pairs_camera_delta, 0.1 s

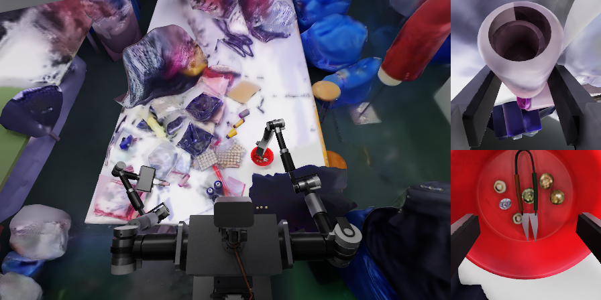R 244 14 1508, 2 50 87, 50 -76 42, 60. L -400 217 1490, 78 30 55, 12 -93 33, 27. Camera 1415, -2 -50 -87

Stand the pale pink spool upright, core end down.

R: position x=+0 y=+0 z=+0 grip=-1 | L: position x=+0 y=-2 z=-6 grip=-27
